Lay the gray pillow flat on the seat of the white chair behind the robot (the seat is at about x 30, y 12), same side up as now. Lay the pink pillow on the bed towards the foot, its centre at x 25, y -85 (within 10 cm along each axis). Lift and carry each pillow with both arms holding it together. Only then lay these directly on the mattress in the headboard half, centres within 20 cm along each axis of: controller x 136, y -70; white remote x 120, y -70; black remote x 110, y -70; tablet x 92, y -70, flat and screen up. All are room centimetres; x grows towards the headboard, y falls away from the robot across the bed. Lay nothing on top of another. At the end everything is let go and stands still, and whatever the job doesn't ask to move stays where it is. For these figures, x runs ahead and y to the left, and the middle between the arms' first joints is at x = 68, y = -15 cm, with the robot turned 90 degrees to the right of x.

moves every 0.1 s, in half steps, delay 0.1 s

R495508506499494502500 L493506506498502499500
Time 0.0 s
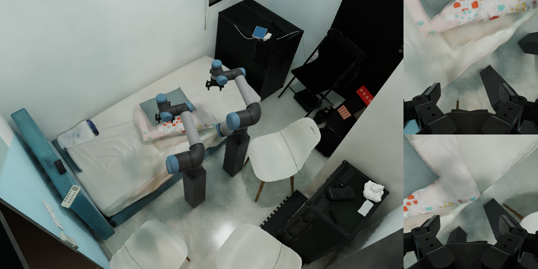C556 R525962673499600501600501500085 L433964591502600501600498502085

R490518513497488501500 L489514510496504498500
R481536526496474505500 L476528524494510495500
R473550534493464506500 L465538532491512491500
R465564547491450509500 L446552550489520486500
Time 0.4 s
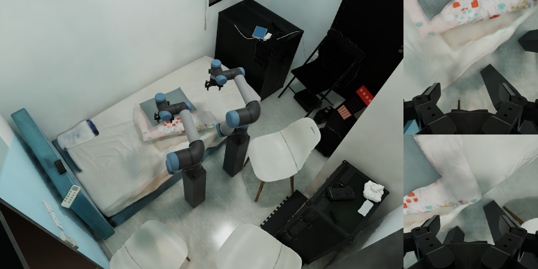C556 R523966676497600499599503510085 L430967594503600499600497498085

R458572556490442511500 L436558561490524484500
R456576561492434516500 L425562571494530480500
R457574559494434517500 L420562575497530479500
R459572558496434518500 L415562577502530477500
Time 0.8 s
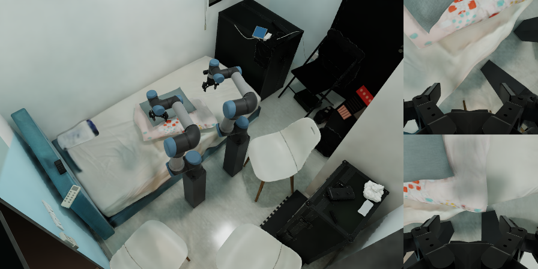C556 R515978686490599493588512546085 L418977605513599492597486483085

R460570561498436519500 L413562578507530477500
R460568561501436522500 L412562576511530476500
R461566564502436525500 L410562575513530477500
R462566562504436524500 L411566571516530481500
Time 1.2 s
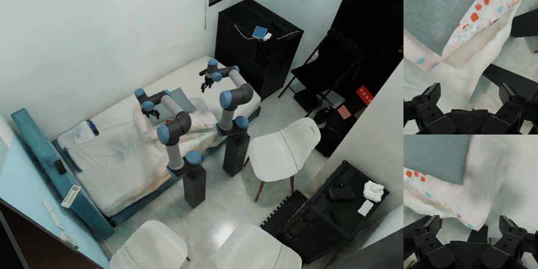C556 R508990698482597486559522577085 L402988620526596493589473463085

R463566564506438525500 L410566570520528481500
R463568564508438526500 L410570568524528482500
R465570565509438528500 L410572566524528482500
R466572563513438528500 L412578565526528486500
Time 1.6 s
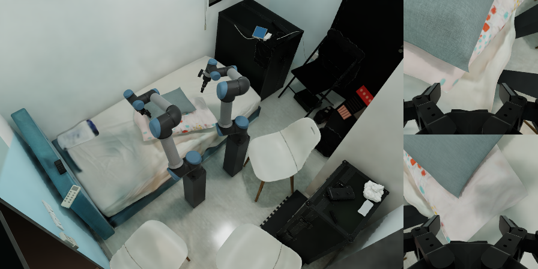C556 R500999710473594481520525595085 L385999633536593500577470444085

R464574563515440529500 L411582562528528487500
R463580560517442530500 L417588560532528488500
R461584559519442531500 L419590559531528490500
R457596553520444532500 L438596557530524492500
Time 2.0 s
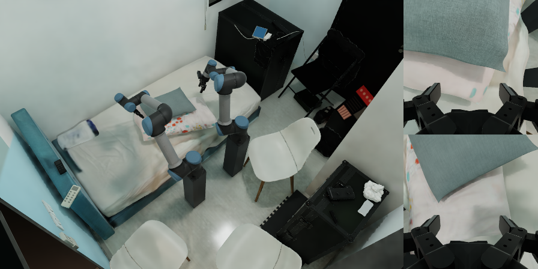C556 R493999721463590478478515596085 L369999645544589510563477426085

R452602550522444533500 L450598556529522494500
R451602530519456526500 L480586543524516496500
R451594515515466520500 L496574531517510497500
R460570497508482511500 L514550518507504499500
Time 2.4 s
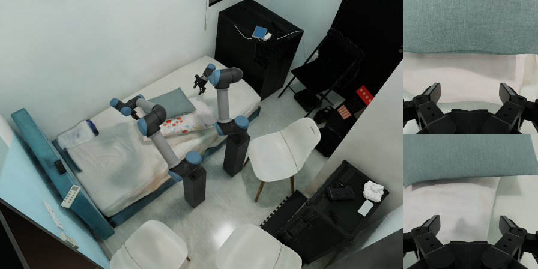C556 R485999729454585476447495585085 L361999655549585519552490415085

R469550490504490506500 L517540510
R482526487 L516524503
R490520489 L513520500
R495510491 L510512498
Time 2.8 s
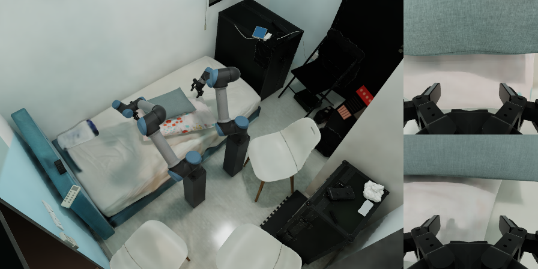C556 R480999729452584476442490581085 L363999657549585521551492414085

R499508493 L508512497
R499506493 L505508498
R501506494 L505508498
R501506494 L505508498
R501504494 L505508498
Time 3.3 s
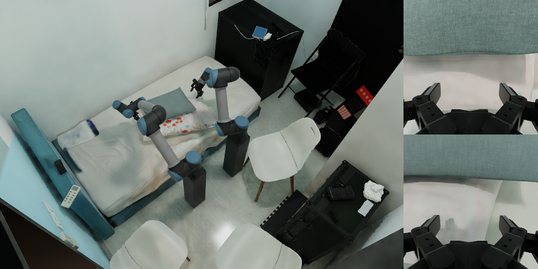C556 R479999728452584476442490581085 L364999657549585521551492414085

R500504496 L504506497
L503502499
hold
hold
